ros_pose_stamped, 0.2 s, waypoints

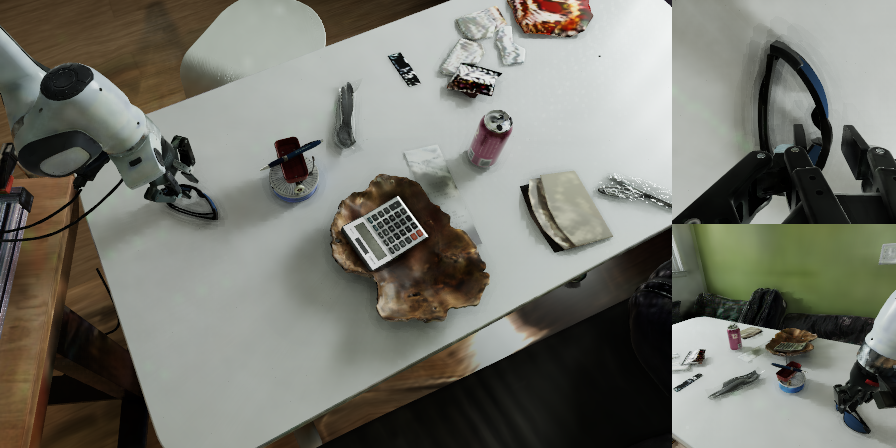R 396 227 43, 23 7 -97, 43 89 17, 33. Camera 648 -308 897, 4 45 -89, 100 -8 0
pose: {position: {x: 0.3965, y: 0.2270, z: 0.0432}, orientation: {x: 0.227, y: 0.966, z: 0.062, w: 0.103}}
gripper: {position: 0.0328}

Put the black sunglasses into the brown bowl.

pose: {position: {x: 0.4043, y: 0.2264, z: 0.0356}, orientation: {x: 0.229, y: 0.967, z: 0.064, w: 0.097}}
gripper: {position: 0.0321}
